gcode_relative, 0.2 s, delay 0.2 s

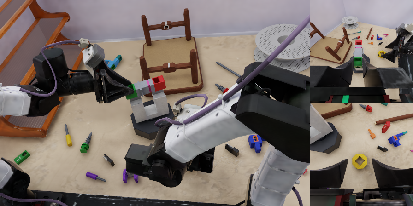R 165 -134 60, 85 -18 -50, -21 -98 0, 83. L 284 39 180, 38 -91 -17, -92 -38 -2, 28. Camera -250 -196 701, 65 21 -73, 14 -98 -16

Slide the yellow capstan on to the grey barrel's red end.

T1 G91 G1 X0.1 Y1.1 Z-6.7 A0.0 B0.0 C0.0 S82.2
T2 G91 G1 X0.0 Y0.0 Z0.0 A0.0 B0.0 C0.0 S13.6
